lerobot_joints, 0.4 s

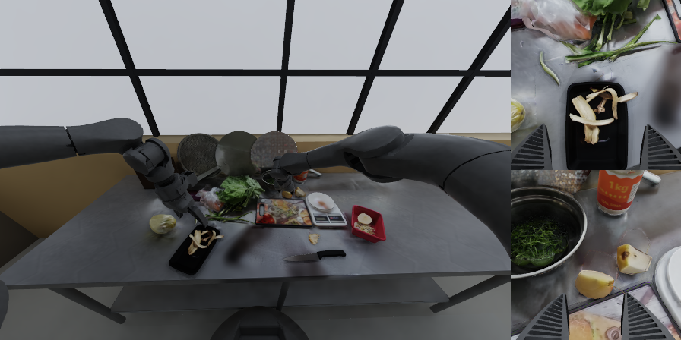R joints 42 -13 -130 -64 160 -1 -52, 725 -171 77, 48 -27 -84, -38 -92 8, 72. L joints -60 75 118 -114 -134 64 43, 448 286 168, 15 -6 -99, -35 -94 0, 119. Base. Camera 53 24 672, 84 0 -54, 0 -100 0
{"right_j1.pos": 41.6, "right_j2.pos": -13.4, "right_j3.pos": -130.1, "right_j4.pos": -63.7, "right_j5.pos": 159.7, "right_j6.pos": -1.1, "right_j7.pos": -52.3, "right_grip.pos": 60, "left_j1.pos": -59.9, "left_j2.pos": 74.9, "left_j3.pos": 117.9, "left_j4.pos": -114.4, "left_j5.pos": -134.5, "left_j6.pos": 63.7, "left_j7.pos": 43.1, "left_grip.pos": 99, "forward.pos": 0.0, "left.pos": 0.0, "turn_left.pos": 0.0}

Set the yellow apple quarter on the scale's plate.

{"right_j1.pos": 41.5, "right_j2.pos": -13.4, "right_j3.pos": -130.3, "right_j4.pos": -64.0, "right_j5.pos": 159.7, "right_j6.pos": -1.2, "right_j7.pos": -52.3, "right_grip.pos": 60, "left_j1.pos": -59.9, "left_j2.pos": 74.9, "left_j3.pos": 117.9, "left_j4.pos": -114.4, "left_j5.pos": -134.5, "left_j6.pos": 63.7, "left_j7.pos": 43.1, "left_grip.pos": 99, "forward.pos": 0.0, "left.pos": 0.0, "turn_left.pos": 0.0}
